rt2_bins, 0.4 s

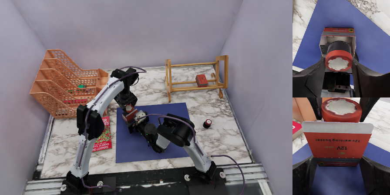R 339 44 37, 81 58 -4, 58 -81 5, 82. L 373 63 112, 8 9 -99, 58 -82 -3, 50. Camera -127 -18 934, 56 -2 -83, -7 -100 -2

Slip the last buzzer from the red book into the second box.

0 128 128 128 128 128 128 53 128 128 127 128 128 129 145
